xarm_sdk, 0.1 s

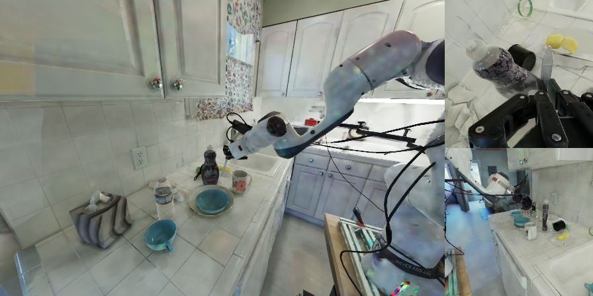R 637 -95 198, 66 -45 -59, -74 -54 -41, 11. Camera 368 539 489, 41 -85 -33, -90 -44 2
arm.set_servo_cartesian([637.4, -95.0, 197.6, -145.5, -43.8, -79.1])
arm.set_gripper_position(101)

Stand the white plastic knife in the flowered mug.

arm.set_servo_cartesian([601.7, -132.8, 229.2, -163.9, -62.8, -58.7])
arm.set_gripper_position(3)
